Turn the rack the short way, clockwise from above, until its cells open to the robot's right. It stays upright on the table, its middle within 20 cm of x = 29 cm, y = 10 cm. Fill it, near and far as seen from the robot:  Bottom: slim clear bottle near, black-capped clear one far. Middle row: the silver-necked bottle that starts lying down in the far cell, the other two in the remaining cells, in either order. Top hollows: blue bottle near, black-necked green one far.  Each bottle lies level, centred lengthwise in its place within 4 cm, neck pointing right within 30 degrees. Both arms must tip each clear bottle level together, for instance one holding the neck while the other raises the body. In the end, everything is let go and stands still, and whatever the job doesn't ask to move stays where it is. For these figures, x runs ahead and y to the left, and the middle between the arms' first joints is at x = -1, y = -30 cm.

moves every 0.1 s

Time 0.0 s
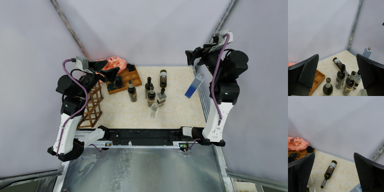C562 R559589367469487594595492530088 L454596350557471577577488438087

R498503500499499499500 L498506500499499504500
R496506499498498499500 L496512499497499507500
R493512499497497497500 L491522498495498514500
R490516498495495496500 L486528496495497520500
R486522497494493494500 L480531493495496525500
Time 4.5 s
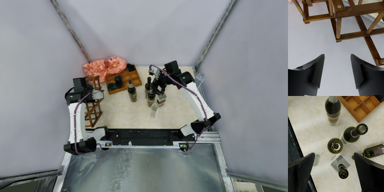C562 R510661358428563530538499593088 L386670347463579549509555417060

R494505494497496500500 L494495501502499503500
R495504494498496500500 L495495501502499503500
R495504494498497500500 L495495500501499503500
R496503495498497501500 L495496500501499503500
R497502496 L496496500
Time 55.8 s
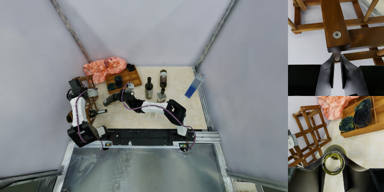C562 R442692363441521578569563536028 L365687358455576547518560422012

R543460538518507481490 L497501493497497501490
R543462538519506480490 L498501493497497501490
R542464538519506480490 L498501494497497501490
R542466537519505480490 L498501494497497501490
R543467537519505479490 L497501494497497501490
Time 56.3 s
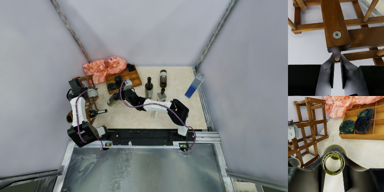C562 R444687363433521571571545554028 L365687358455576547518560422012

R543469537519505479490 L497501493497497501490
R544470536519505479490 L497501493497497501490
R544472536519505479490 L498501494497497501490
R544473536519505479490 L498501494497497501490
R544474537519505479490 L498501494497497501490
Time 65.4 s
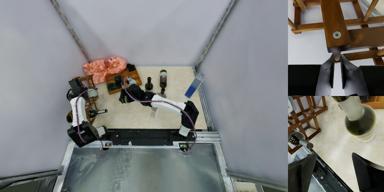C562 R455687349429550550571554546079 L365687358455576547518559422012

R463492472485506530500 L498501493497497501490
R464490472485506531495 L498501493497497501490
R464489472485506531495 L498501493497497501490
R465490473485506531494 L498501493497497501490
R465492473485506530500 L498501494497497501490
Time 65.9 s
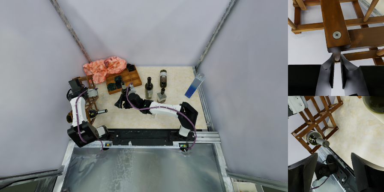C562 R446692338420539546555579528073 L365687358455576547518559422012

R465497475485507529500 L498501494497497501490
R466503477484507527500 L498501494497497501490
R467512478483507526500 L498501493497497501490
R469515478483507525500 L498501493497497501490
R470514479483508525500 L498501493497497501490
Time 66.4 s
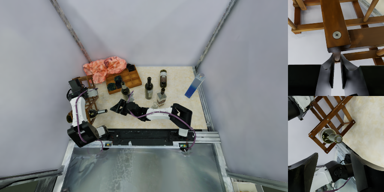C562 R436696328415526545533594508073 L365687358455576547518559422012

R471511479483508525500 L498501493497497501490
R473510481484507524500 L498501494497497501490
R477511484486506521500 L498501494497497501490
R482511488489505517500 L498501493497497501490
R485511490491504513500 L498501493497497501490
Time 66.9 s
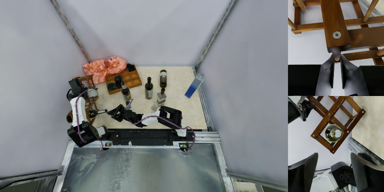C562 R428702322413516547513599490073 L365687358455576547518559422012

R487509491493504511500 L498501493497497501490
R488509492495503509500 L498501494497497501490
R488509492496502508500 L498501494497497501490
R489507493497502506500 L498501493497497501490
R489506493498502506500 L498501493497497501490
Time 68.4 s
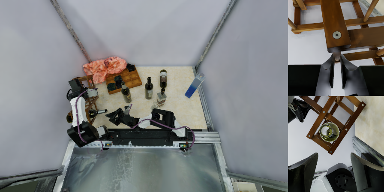C562 R423709318413512548503598482073 L365687358455576547518559422012

R498498500 L498501494497497501490
R500497501 L498501494497497501490
R500498501 L498501493497497501490
L498501493497497501490
L498501493497497501490
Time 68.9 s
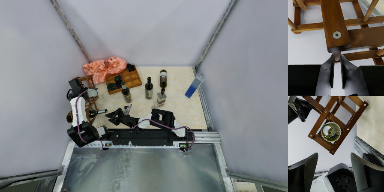C562 R422708318413510548502598483073 L365687358455576547518559422012

L498501494497497501490
R495502504 L498501494497497501490
R490502507499500498500 L498501495497498501490
R483502512 L499501496498498501490
R480507516499501496500 L499500496
R479512517498500494500 L499500497498499501490
R480517519498500493500 L499500498499499500490
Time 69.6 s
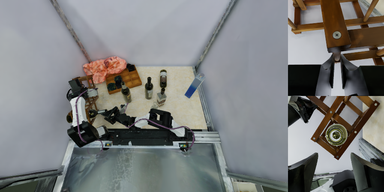C562 R415704321413507549499599483073 L365687358455576547518559422012

R481516522498501493500
R481514522498501494500 L500500499
R483512518498500494500 L500499499500500500490
R486510515498499495500
R492511511498499495500
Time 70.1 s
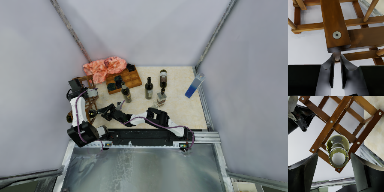C562 R407704327415509551500599483073 L365687358456576548518559422012

R497512508498499495500
R500514505498499495500
R501513504499499496500
R501512504499499497460
R501511504499499497460
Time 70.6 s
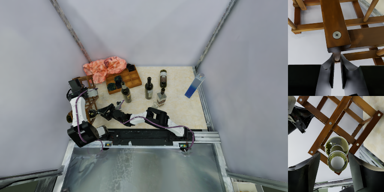C562 R407705328415510551501598482048 L365687358456576548518559422012

R501510504499499497460
R501506504499499498466
R501503502499499499470
R501503501499500499473
R501503501499500499473
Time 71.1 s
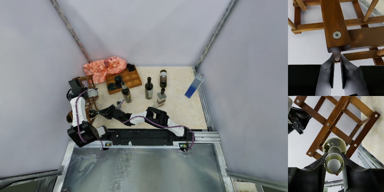C562 R407706328414511550502598482028 L365687358456576548518559422012

R501503501500500499473
R500493501500500502490
R500482501499500506490
R500467502499500511490 L501497499
R500452502499500516490 L500496499
R500450501500501517490 L500496499
R501438501500501520490 L500494499
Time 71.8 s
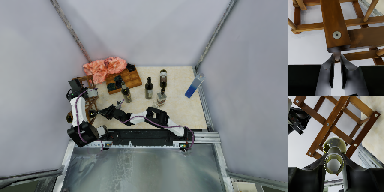C562 R407706328414512549502598481028 L365687358456576548518559421012

R502425502500501524490 L501493500
R502426501500501524490 L500493500
R502426502501501524490 L499493499
R502426502501501523490 L498493499
R502426502501502523490 L498493499
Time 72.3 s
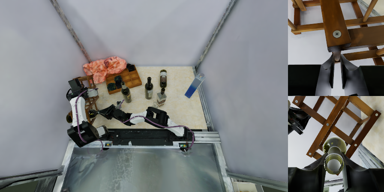C562 R407706328414512549502598480028 L366687358457577548517559421012

R502426502501502523490 L498493499
R502426502501502523490 L497493499
R502427502501501523490 L497493499501498502490
R502428502502501523490 L496493500501497502490
R503428502502502523490 L496493501502498503490
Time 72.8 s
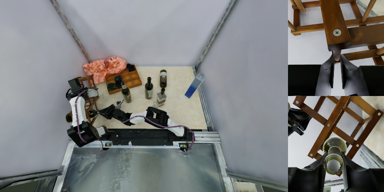C562 R406705328413511549500598478028 L367687357459578547517557420012

R504429502503502522490 L496493501502498503490
R505433501503503521490 L498494501502499503490
R506433500503504522490 L500494502502500503490
R507433499502506522490 L502494502502501503490
R508434498502507522490 L505494503501502503490
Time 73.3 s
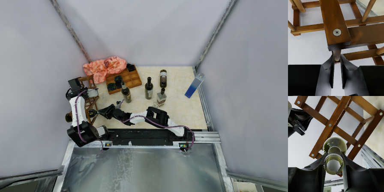C562 R406704328414511549500598478028 L367687357459578546517557419012

R511434500501510522490 L508495503501504503490
R512435499501511522490 L510495503501505503490
R513436499500511522490 L511495502501506503490
R514438499500512523490 L513495502501507503490
R515440500500512523490 L513496502501507503490
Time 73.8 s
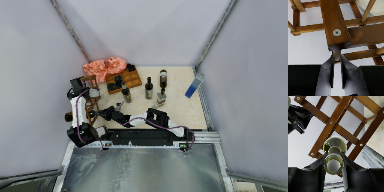C562 R406703326417511554499598479028 L371687358461579547513556418012

R516441501499513523490 L513496503502508504490
R517443501499513522490 L512496503502507504490
R517443502499513522490 L512496503502507504490
R516443503499512523490 L511496504502507504490
R515444503499511523490 L510496504502507504490
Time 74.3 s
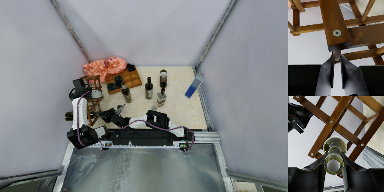C562 R407703323421511560497598479028 L375687358464579550507555417012

R515445503499511522490 L509496503502506504490
R515446502499510522490 L508496503502506503490
R514450503499509520490 L506496503502505503490
R513454504500508518490 L504496503503504503490
R512467505501507513490 L502497503503504504490
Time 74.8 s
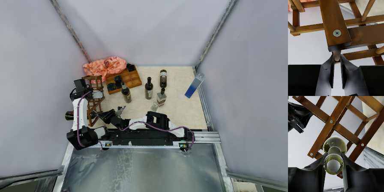C562 R408702322423511563496598479028 L378687359466579550504555416012

R511479504501506509490 L502498503503503504490
R510481504501506508490 L501498503503503504490
R510488504502506506490 L501499503503503504490
R510494504502505503490 L500499504502503504490
R510498503502505502490 L500500504502503504490
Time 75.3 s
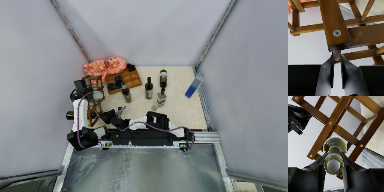C562 R409704322425512564498598479028 L378687358466579551504555417012

R509501502502504501490 L500500504502503504490
R508503500502503501490 L500501504502503503490
R508502500502503501490 L500500504502502504490
R508505500503503500490 L500501504502502504490
R508508500503503499490 L500501504502502504490
R508511500503503498490 L500501504502502504490
R509514500503503497490 L499501504501502503490
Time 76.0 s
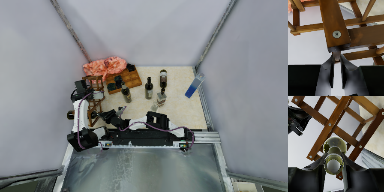C562 R409704323425513565498598479028 L379687358466578553502557418012

R508515500503502497490 L499502503
R508515499503502497490 L498502503
R508515499503502497490 L499502502
R508515498503502497490 L498502502
R508514499503502497490 L499502501
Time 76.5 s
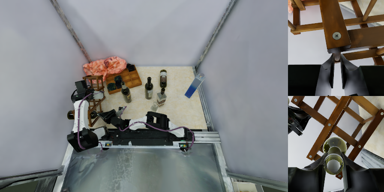C562 R409705323425513565499598479028 L379687359465577554501558418012

R508514499503502497490 L499502501
R507512500503502497490 L499502500
R505510501502502497490 L499502500
R504508502502502497490 L499502499
R502508502501502497490 L499502499
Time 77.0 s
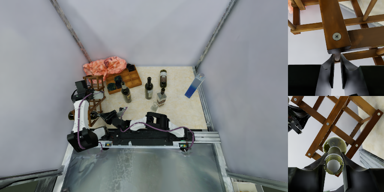C562 R411706322426512566498598481028 L379687359465577554500558418012

R502507502501502497490 L499502499
R502507502501502497490 L499502499
R501507502 L499502499
R501507501 L499502499
R501507501 L499502499
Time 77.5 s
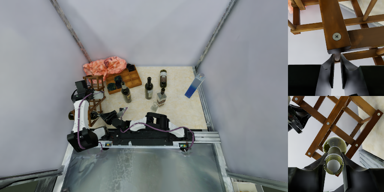C562 R411706322426511567498598481028 L379687359465577554500558418012

R500507501 L499502499
R500507501 L499502499
R501507501 L499501499
R501507501 L499502499
R500507501 L499502499
R500507501 L499502499
R500506501 L499501499
R500506501 L499501499
R500506501 L499501499
R500506501 L499501499
R500506501 L499501499
R500506501 L499501499
R500506501 L499501499
R500506501 L499501499
R500505500 L499501499
R500505500 L499501499
R500505500 L499501499
R500505500 L499501499
R500505499 L499501499
R500504499 L499501499
R500504499499499499540 L499501499
R500504499499499499540 L499501499
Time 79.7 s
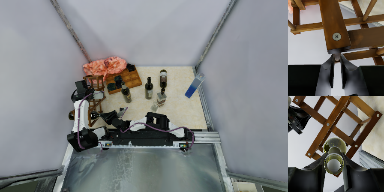C562 R411706322428512568499598482046 L379687359465577554500558418012

R500504499499499499540 L499501499
R497504495499496499509 L499501499
R496503492499495500500 L499501499
R496502492499495500500 L499501499
R496501492499496500500 L499501499
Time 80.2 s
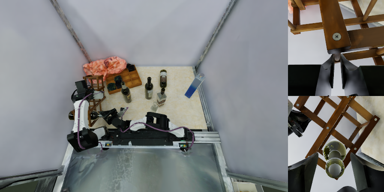C562 R412707323429512569499598482072 L379687359465577554500558418012

R497502493499496500500 L499501499
R498501495 L499501499
R507498494500499502500 L499501499
R516495494 L499501499
R530493491500501503500 L499501499
